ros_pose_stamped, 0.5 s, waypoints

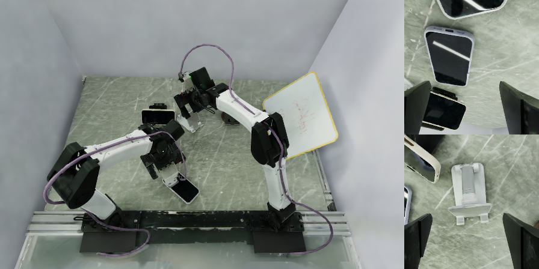R 445 20 132, 49 42 -77, 64 -77 -1, 87. L 236 137 87, 12 -7 -99, -53 84 -12, 86. Camera -199 26 965, 52 -5 -85, -1 -100 5
right_pose: {position: {x: 0.4451, y: 0.0201, z: 0.1317}, orientation: {x: -0.884, y: -0.321, z: -0.319, w: 0.119}}
right_gripper: {position: 0.0872}
left_pose: {position: {x: 0.2358, y: 0.1373, z: 0.0866}, orientation: {x: -0.278, y: 0.958, z: -0.051, w: 0.046}}
left_gripper: {position: 0.0864}

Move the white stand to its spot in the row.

right_pose: {position: {x: 0.4435, y: 0.0224, z: 0.1188}, orientation: {x: -0.885, y: -0.329, z: -0.309, w: 0.118}}
left_pose: {position: {x: 0.2160, y: 0.1394, z: 0.0836}, orientation: {x: -0.233, y: 0.973, z: 0.003, w: 0.003}}
left_gripper: {position: 0.0872}
